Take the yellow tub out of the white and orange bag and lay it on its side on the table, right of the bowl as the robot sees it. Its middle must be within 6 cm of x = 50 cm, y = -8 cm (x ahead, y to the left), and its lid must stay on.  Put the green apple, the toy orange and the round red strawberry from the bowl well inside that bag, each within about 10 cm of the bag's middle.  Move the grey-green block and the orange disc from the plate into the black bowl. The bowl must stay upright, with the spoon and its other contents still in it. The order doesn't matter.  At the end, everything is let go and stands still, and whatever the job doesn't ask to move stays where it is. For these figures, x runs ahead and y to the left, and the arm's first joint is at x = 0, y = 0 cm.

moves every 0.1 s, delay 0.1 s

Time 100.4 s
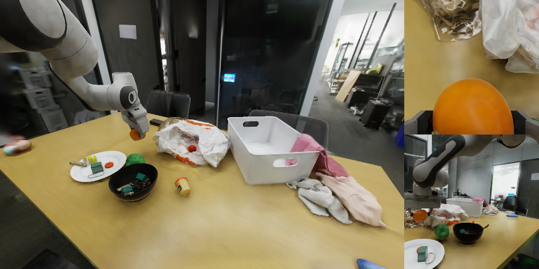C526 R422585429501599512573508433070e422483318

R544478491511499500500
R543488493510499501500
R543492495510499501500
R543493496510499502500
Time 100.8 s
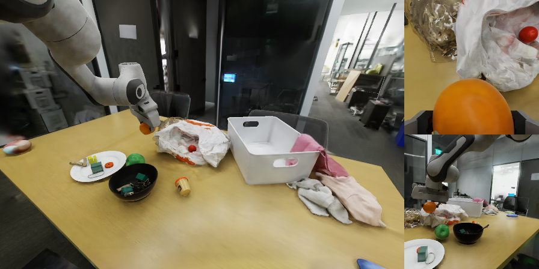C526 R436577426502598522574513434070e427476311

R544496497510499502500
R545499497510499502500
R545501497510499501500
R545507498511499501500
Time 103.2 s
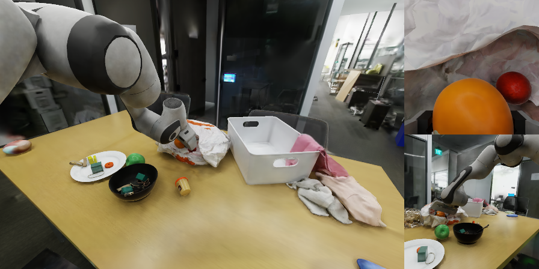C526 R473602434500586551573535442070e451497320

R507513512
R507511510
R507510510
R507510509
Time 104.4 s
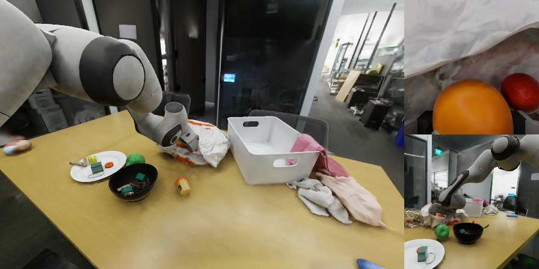C526 R475606438501585553574535442070e450502323

R500498497
R499498497
R499498497
R499498497
R499498497
R499498497
R499498497
R499498497
R499498497
R499499497
R500499497
R500500498
hold
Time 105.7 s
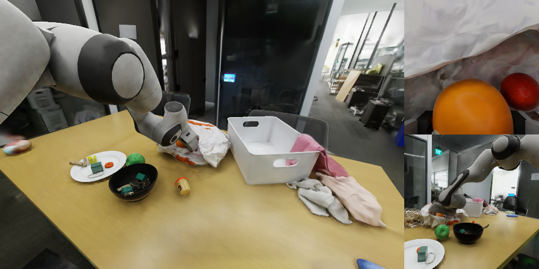C526 R475605438501585553574535442070e450502322

hold
hold
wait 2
R500500501500500500514
R500500501500500500508
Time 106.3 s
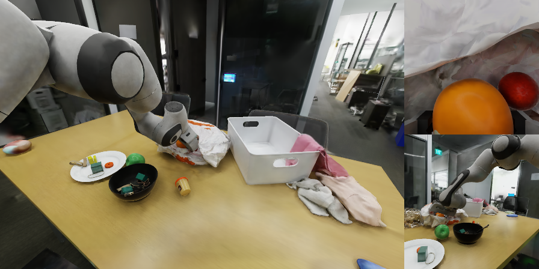C526 R475605437501585552574535442071e450501322

R500500501500500500506
hold
hold
hold
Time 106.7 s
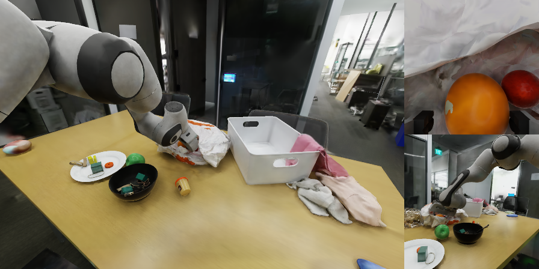C526 R475605437501585552574535442076e450501322

R500489494
R499479488
R499468481
R498461475
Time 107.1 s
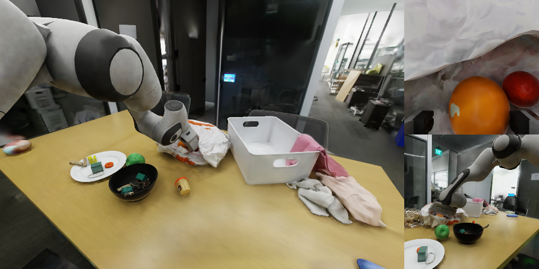C526 R475603437502585553574535442076e450499321

R492454466496499501500
R486449459492499501500
R473456459489498501500
R464464462488498501500
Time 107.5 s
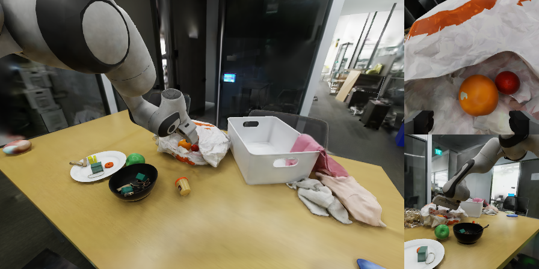C526 R474590430501586551575533442076e448487315

R459473465488499500500
R469485475491500500500
R468493480492501499500
R466498483492501499500
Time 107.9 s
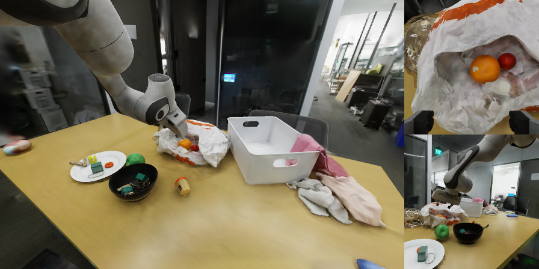C526 R463581422499590543576529441076e440476308

R461500483491500499500
R469499487492500498500
R467498487492500498500
R466498486492500498500
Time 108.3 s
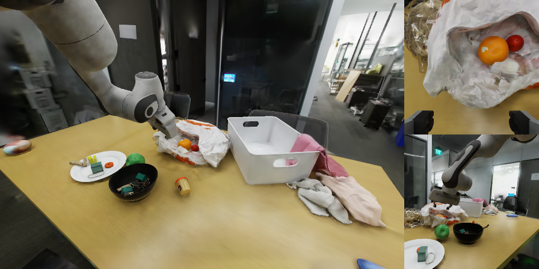C526 R451582418498593536576525440076e434473307

R461499485491500498500
R470499488493500498500
R469500488493500497500
R468502487493500497500
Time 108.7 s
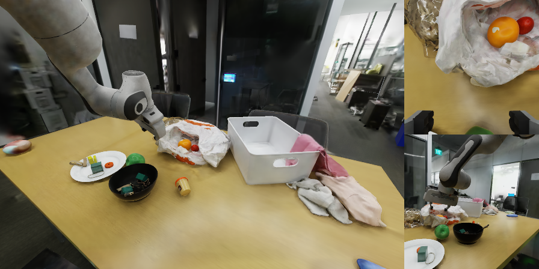C526 R440582415497595530577521440076e429471305

R463505486492500497500
R471503489494500498500
R470505489493500498500
R470507488493500497500
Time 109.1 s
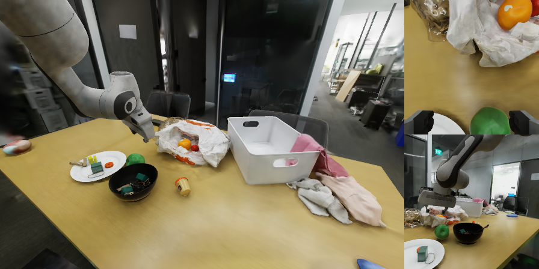C526 R428584412497597524578517440076e424470305

R465509487492500497500
R473507490494500497500
R471509491494500497500
R471512491493500496500
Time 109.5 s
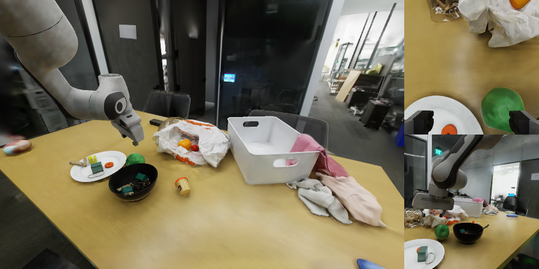C526 R418587409497598518579514440076e421470305

R467516490492500496500
R474514494494500497500
R473517496494500497500
R474519497494500497500
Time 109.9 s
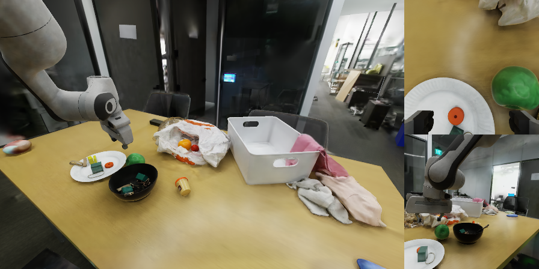C526 R407589405497599511579509440076e417470305

R474520498494500496500
R475519500495500496500
R481516503496500497500
R485513506497500497500
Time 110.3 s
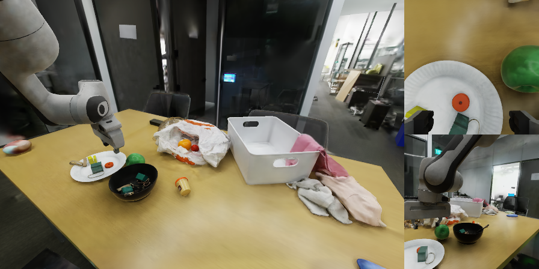C526 R399593401497600506580506440076e414471306

R489512508497501497500
R490511509497501497500
R490511509497501497500
R490510509498500497500
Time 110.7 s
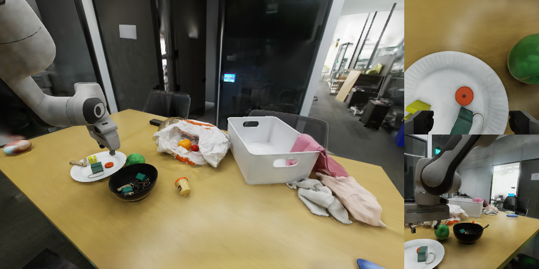C526 R395595400498600503580504440076e413472307

R490510509498500497500
R490510508498500497500
R492510509498501497500
R495509509499501497500
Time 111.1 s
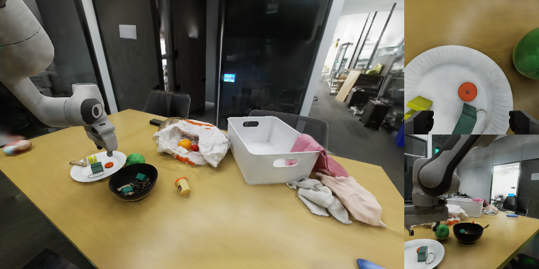C526 R393596399498600502580503441076e412473308

R497508510499501497500
R499507510
R499507511
R499506511
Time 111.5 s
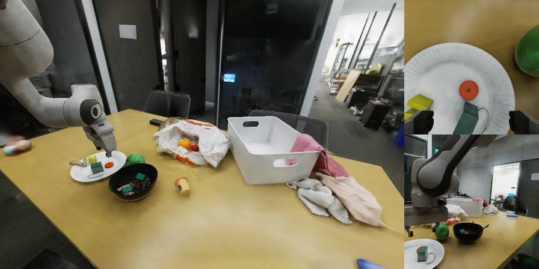C526 R392596399498600501580502441076e411473308

R499506510
R499505507
R499503504
hold
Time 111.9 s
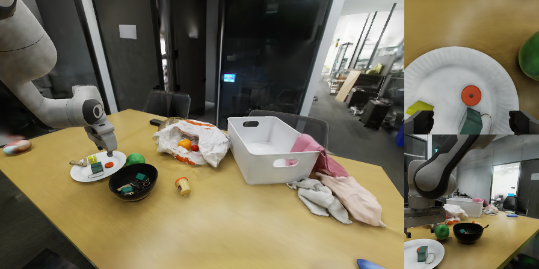C526 R392598402500600501580500440076e411475310

hold
R501497498
R501497498
R501497497
R501497497
R501497497
R501498497
R501498497
R501498497
R501497497
R501498497
R501498497
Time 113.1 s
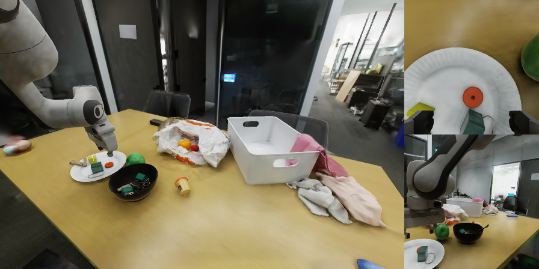C526 R391598402500600501580500440076e411476311

R501499497
hold
hold
hold
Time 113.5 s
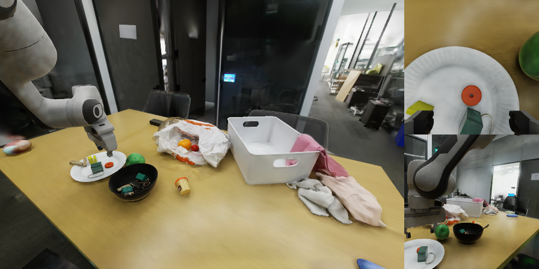C526 R392598401500600500580500440076e411475310

hold
hold
R499511502500500500495
R499521502500500500495
R499527502501500500491
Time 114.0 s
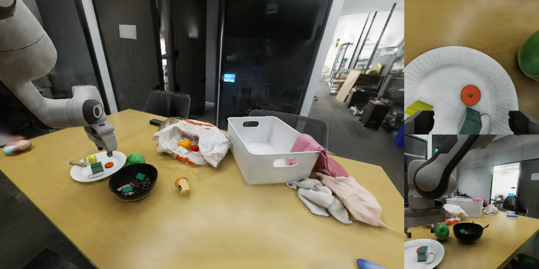C526 R392598401500600500580500440071e411475310

R498533504501500501492
R498535506501500501491
R498535507
R498528509
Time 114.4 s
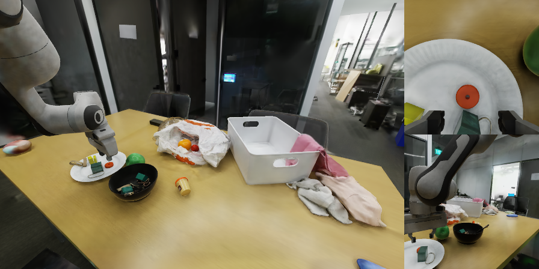C526 R392604399501600499580499440056e411477312

R498524510
R498521512
R498520512
R497520513
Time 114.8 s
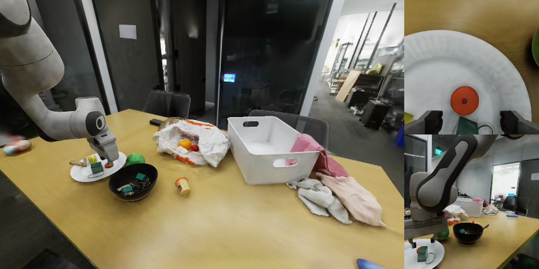C526 R392609399500600499580499440058e410480315

R497520512
R498521511
R498521510
R498518511
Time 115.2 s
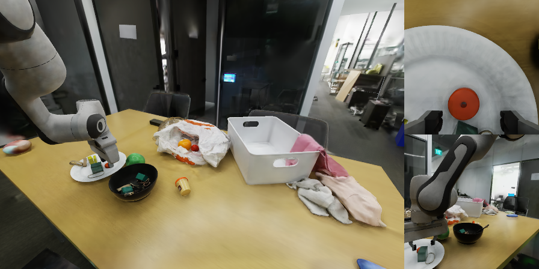C526 R392611398500600499580499440058e410481316

R498515511
R497512512
R497511512
R497511512
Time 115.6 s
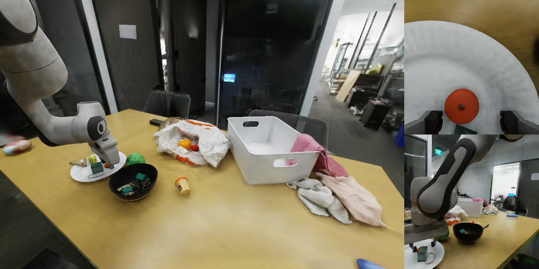C526 R392613398500600499580499440058e410482317

R498511512
R498510510
R499508508
R499505504
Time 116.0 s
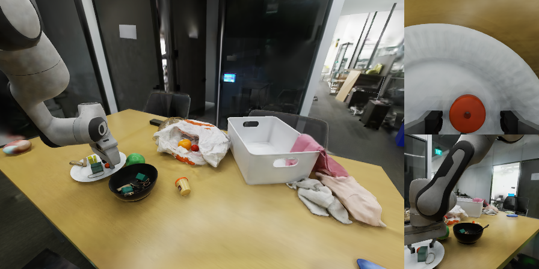C526 R392615400500600500580500440058e410484318

R500501502
hold
R500497499
R500497498
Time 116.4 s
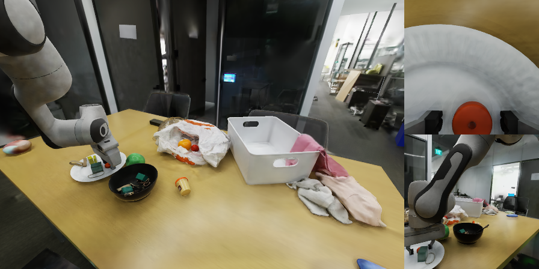C526 R391616402500600501580501440058e410485319

R500498498
R501498498
R501498498
R501498498
R500498498
R500498498
R500498498
R500498498
R500498498
R500498498
R500498498
R500498498
R501498497
R501499497
R501499498
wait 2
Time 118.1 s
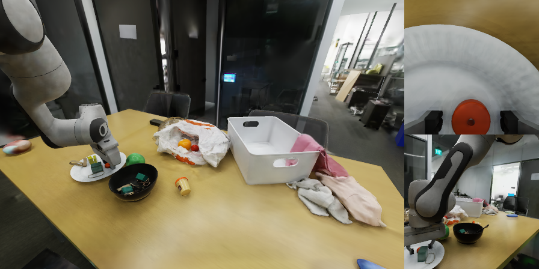C526 R392616401500600501580500440058e410485319

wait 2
R500500500500500500495
R500500500500500500495
R500500500500500500493
R500500500500500500493
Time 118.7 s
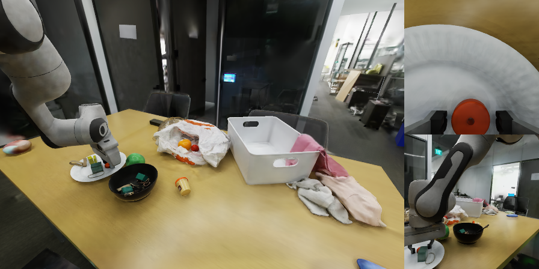C526 R392615401500600501580500440050e410485319

R500500500500500500493
R500500500500500500493
R500501500500500500493
R500501500500500500493
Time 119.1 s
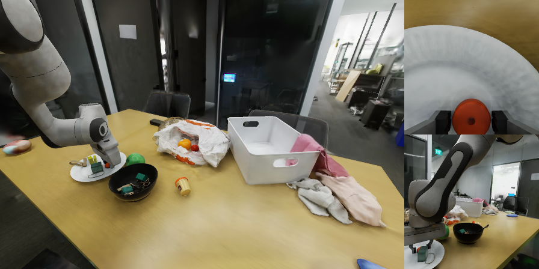C526 R392615401500600501580500440038e410485318

R500501500500500500493
R500501500500500500495
R500501500500500500495
R501487499500500500506
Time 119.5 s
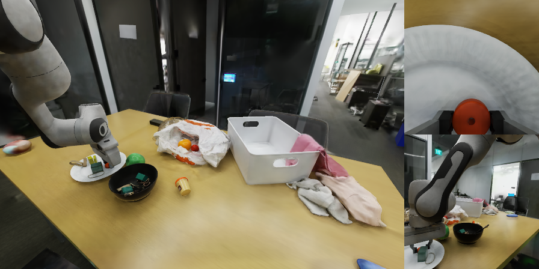C526 R392615401500600501580500440035e410484318

R501473499
R512457491
R523446483
R534452474
R540462469
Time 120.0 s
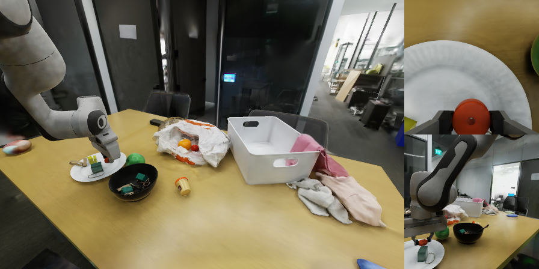C526 R395606400501600501580500440035e411479313

R541474466
R529485474
R527488476
R527488477
